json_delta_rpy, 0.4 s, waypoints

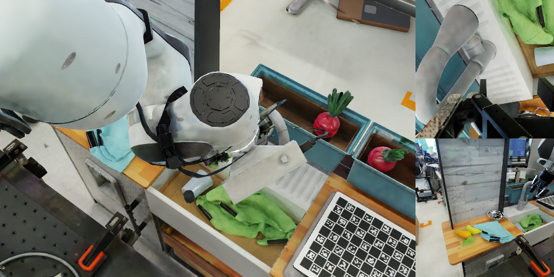R 612 -195 152, 36 9 -93, -86 42 -30, 61. Camera 235 -401 876, 42 32 -85, 60 -80 0

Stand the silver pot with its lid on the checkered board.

{"arm": {"position": {"x": -8.6, "y": 159.2, "z": -76.0}, "rotation": {"roll": 12.7, "pitch": 11.8, "yaw": -16.1}}}
